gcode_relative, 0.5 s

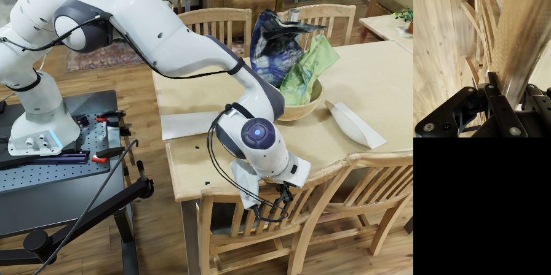R 641 -415 79, 40 15 -90, 2 98 18, 25. Camera 281 -882 835, 19 68 -71, 96 -27 0

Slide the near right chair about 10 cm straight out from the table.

G91 G1 X0.8 Y-13.4 Z-2.0 A0.9 B0.1 C0.3 S0.2
